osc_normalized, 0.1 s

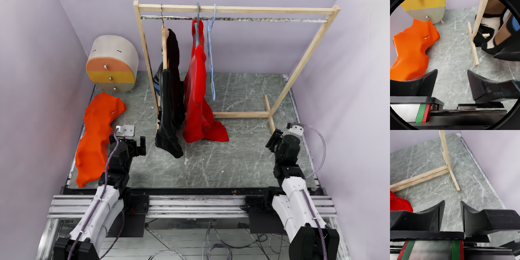R 267 -356 115, 88 -29 -38, -33 -94 -6, 45. L 258 290 103, 95 1 -32, -2 -100 -9, 88. Camera -176 48 949, 50 -4 -86, 0 -100 4

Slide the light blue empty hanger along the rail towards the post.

[0.016, 0.052, 0.124, -0.002, 0.001, -0.004, 0.19, 0.000, 0.000, 0.000, 0.000, 0.000, 0.000, -1.00]
